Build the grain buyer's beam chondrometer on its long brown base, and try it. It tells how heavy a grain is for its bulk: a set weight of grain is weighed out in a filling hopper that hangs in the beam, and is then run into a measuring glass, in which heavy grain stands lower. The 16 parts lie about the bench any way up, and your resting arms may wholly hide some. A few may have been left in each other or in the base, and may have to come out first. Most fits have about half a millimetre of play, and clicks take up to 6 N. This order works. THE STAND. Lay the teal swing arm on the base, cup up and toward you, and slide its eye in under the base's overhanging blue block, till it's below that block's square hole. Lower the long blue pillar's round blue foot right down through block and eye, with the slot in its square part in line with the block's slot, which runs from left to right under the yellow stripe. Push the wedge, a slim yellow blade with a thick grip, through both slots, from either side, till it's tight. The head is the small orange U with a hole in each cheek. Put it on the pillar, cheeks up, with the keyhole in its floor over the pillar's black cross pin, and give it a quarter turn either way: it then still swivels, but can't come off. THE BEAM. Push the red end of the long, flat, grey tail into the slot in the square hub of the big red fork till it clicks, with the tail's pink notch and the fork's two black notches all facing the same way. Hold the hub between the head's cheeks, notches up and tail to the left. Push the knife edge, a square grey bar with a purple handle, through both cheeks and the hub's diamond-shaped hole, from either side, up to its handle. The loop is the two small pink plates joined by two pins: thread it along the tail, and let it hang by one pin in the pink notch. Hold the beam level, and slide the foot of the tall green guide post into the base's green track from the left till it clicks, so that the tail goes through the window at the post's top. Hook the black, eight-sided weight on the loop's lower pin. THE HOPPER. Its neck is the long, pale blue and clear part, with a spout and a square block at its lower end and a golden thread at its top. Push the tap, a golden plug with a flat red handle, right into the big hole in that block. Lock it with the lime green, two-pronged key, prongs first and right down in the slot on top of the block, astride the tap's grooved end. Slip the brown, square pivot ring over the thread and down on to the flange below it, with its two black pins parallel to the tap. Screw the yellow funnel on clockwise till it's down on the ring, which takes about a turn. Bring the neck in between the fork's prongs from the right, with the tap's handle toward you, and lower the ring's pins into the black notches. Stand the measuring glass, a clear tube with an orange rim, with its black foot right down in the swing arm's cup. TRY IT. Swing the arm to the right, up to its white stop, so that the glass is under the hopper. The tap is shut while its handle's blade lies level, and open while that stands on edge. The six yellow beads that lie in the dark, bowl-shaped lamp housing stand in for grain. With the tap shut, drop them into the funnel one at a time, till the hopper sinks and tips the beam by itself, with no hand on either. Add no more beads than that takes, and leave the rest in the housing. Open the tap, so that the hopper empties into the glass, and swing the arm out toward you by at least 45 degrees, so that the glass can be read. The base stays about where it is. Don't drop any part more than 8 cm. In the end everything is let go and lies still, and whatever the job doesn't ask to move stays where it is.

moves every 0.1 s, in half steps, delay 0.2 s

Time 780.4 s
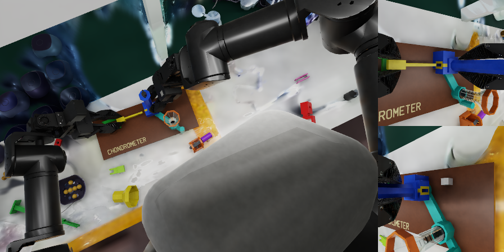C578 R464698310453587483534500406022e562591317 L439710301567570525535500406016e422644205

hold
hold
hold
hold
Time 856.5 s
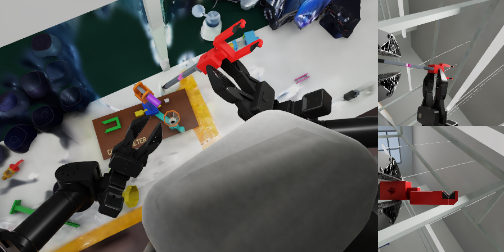C578 R506610309426446541528531591030e624623276 L477641287554444563584542465024e406630203

R462522474481482500490e481502525
R467520475483484499490e483498524
R469520476485484499490e484498522
R474518477489486497490e487496519
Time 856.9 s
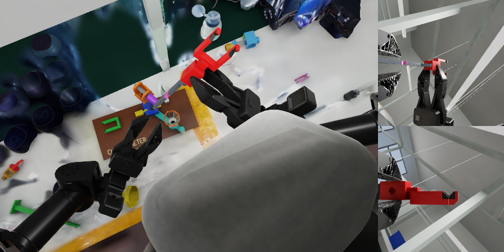C578 R498615304421452540517545588030e620624281 L477641287554444563584542465024e406630203

R479516479491488497490e488496516
R482514483491490499490e490496514
R485512486493492498490e491498511
R490508488495494497490e494498508
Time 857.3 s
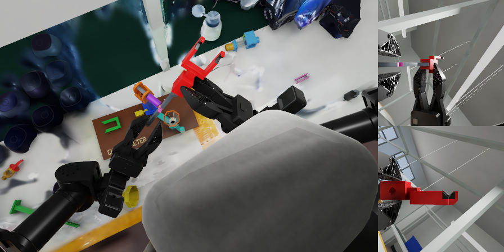C578 R493619301417457537510553584030e617624284 L477641287554444563584542465024e406630203

R494502494e497498505
R497500497e499500503
hold
hold
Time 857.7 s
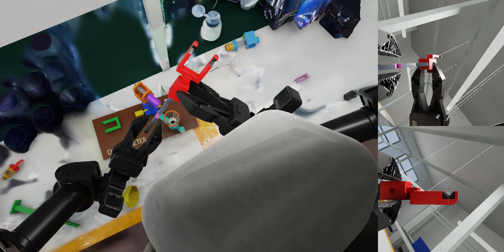C578 R491621299416460535508556583030e616623286 L477641287554444563584542465024e406630203

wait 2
L506494506499498498500
L512490513
L516488512499500496500
L514488510
L511490509499502496500
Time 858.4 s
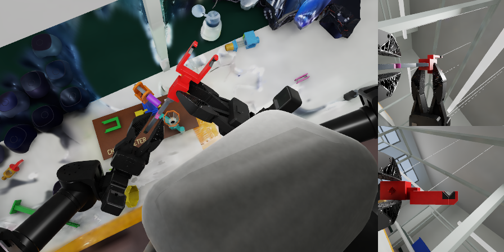C578 R491621299416459535508556583030e616623286 L478640289553444564585541466024e406630204

L511490507
L514488510
L516484516
L512486513
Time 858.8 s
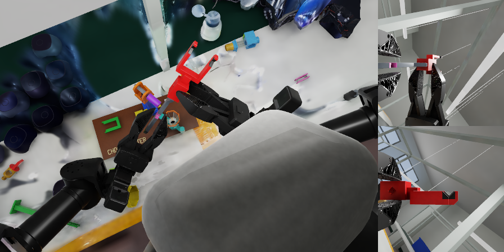C578 R491621299416459535508556583030e616623286 L480639291552444564585539465024e407631205

L512484511
L515484514
L512486511
L506492504
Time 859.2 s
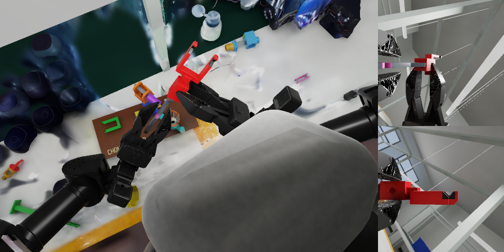C578 R491621299416459535508556583030e616623286 L483636294552444564585539465024e407631206

hold
hold
hold
hold
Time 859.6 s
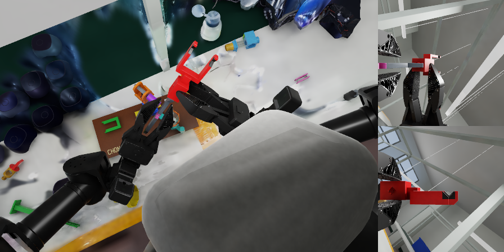C578 R491621299416459535508556583030e616623286 L484635295552444564585539465024e407631207

L502500499500500500475
L500500500500500500475
L499500498500500500484
L499500498500500500493
L500500500500500500493
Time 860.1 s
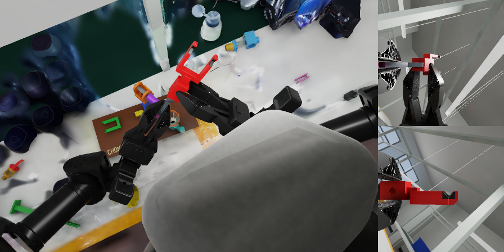C578 R491621299416459535508556583030e616623286 L484635295552444564585539465008e407631207

L500500500500500500493
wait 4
R500500500500500500514
R500500500500500500510
R500500500500500500508
hold
hold
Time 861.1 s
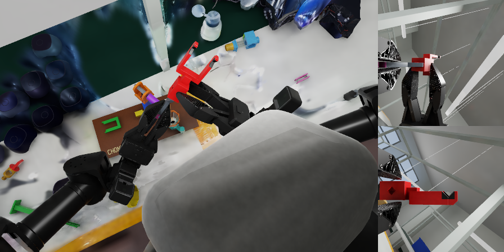C578 R491621299416459535508556583037e616623286 L484635295552444564585539465008e407631207

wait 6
R520510491e510498493
R556528478e530492476
R565538475e535490472
R536528487e518494484
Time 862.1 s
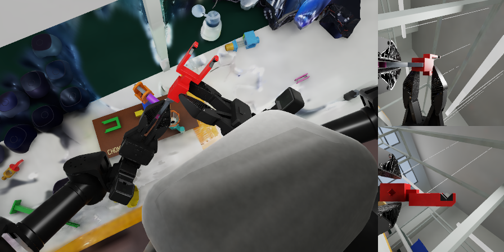C578 R494621298416458534507555583038e617623285 L484635295552444564585539465008e407631207

R509510495
hold
hold
hold
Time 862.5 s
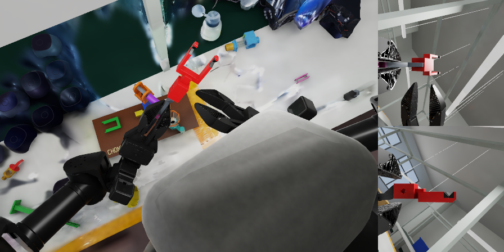C578 R500625295416459535507555583038e621622282 L484635295552444564585539465008e407631206

hold
L494500494e502502493
L479500479501498497492e500502475
L461500462501496496492e500500454
L444500449e498496435
L438502436e496488428
L440502429e496484430
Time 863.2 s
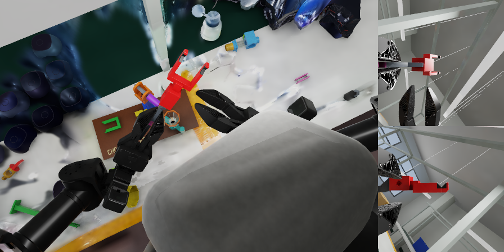C578 R500625295416459535507555583038e621622282 L479634289550442564586537466008e406630200

L449502432501500502492e497480438
L461504445499502504492e496480453
L473502469e497486470
L489502487e498492486
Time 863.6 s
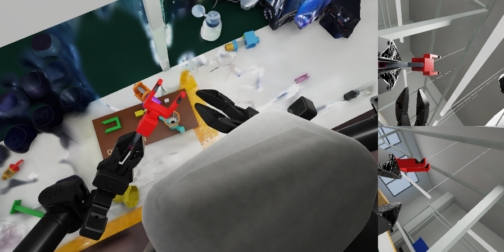C578 R500625295416459535507555583038e621622282 L468634275551442564586538465008e406627188

L499502496
hold
hold
hold
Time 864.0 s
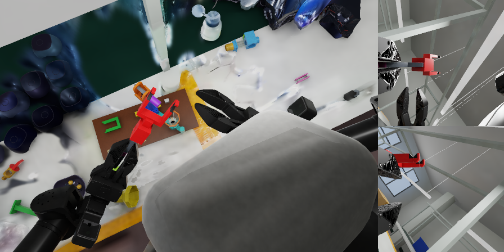C578 R500625295416459535507555583038e622621282 L466634272552443564585539465008e405626185

R511508494495494491509
R520516489488486483509
R518512490484482478507
R510506491484480476500
R506500494484480476500
R507498496484480476500
